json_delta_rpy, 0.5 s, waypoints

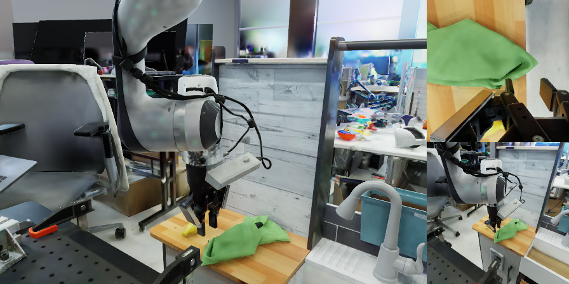R 580 40 88, 8 -1 -100, -99 8 -8, 34. Camera 91 -365 460, 76 60 -26, 62 -78 0

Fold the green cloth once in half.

{"arm": {"position": {"x": 6.3, "y": -0.2, "z": -55.7}, "rotation": {"roll": 0.5, "pitch": -0.8, "yaw": 1.1}}}
